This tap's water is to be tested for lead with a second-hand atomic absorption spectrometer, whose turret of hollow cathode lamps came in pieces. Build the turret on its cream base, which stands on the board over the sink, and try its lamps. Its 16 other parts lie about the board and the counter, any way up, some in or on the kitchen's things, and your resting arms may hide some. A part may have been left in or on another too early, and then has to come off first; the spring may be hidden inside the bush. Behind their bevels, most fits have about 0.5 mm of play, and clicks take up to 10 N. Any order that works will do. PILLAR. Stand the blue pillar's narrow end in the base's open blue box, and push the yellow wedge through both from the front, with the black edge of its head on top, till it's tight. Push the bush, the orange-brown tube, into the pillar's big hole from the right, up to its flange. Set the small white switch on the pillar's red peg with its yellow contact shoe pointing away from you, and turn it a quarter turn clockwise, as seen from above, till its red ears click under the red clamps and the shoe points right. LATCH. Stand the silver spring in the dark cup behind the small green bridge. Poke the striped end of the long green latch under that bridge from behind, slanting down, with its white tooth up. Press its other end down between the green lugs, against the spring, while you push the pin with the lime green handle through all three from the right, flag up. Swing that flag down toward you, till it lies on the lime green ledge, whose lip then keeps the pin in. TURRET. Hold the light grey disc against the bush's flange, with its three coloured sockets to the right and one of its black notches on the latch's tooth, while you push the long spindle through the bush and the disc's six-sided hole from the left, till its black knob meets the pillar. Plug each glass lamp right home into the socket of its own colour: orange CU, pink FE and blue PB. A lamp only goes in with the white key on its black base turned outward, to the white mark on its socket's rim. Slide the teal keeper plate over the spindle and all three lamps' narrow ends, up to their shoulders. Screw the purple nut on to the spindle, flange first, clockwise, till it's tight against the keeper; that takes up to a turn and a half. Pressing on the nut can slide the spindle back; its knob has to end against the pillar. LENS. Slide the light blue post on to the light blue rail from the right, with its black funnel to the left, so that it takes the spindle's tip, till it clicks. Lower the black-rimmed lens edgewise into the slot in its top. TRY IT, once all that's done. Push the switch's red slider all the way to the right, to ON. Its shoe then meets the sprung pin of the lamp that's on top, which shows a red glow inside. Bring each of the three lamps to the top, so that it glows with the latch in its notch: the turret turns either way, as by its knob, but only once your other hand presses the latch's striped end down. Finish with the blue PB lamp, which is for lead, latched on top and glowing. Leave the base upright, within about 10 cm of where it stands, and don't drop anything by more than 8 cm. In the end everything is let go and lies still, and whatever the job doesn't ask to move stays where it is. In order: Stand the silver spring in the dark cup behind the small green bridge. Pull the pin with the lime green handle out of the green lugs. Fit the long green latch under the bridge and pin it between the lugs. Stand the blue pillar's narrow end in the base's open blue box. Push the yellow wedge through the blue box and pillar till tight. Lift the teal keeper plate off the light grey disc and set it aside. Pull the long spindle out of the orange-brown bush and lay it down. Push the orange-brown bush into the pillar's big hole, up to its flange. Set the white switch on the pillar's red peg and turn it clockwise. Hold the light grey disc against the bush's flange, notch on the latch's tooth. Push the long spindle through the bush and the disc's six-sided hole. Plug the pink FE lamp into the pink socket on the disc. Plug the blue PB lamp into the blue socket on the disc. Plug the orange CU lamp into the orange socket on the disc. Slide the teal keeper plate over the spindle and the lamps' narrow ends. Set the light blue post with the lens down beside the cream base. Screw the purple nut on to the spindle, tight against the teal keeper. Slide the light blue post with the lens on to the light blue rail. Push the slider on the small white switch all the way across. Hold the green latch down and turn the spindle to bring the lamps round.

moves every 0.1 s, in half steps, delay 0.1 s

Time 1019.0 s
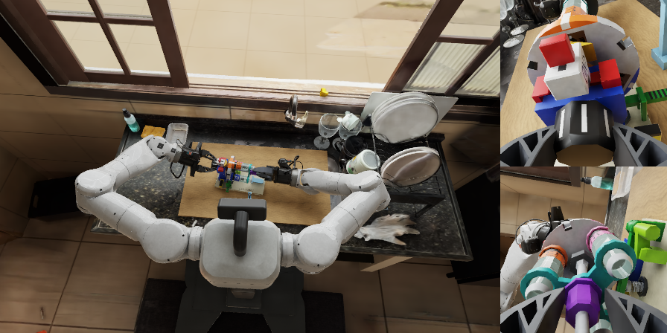C562 R503774390402499517503598521031e598712343 L466775398586551497482526405040e382702336

R500500500581502486500
R502502498579502486500
R502500500579502486500
R502500500545500491470
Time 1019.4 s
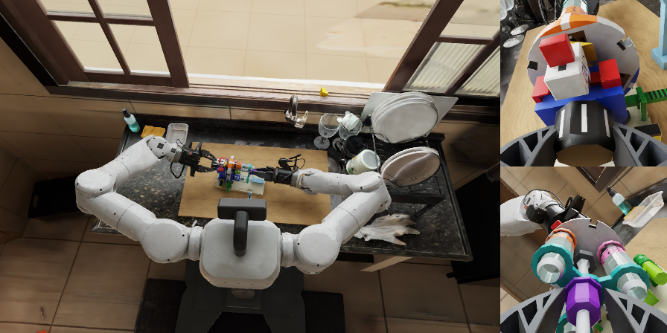C562 R503774390402498518512567574031e599712342 L466775398586551497482526405040e382702336

R502500500510500497470
R502502500500500500479
R500502500500500500479
R500502500500500500480
R502500500
R502496500
R500496500458500507490
R500496500419500514490
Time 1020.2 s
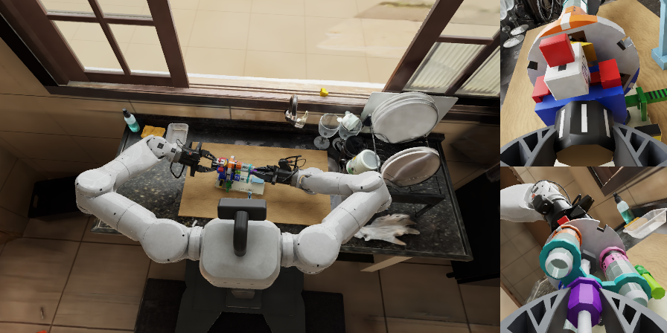C562 R503774390402499517513562577022e599712342 L466775398586551497482526405040e382702336

R500496500407500517490
R500496500407498519490
R500494500407498519490
R500494500407500519490
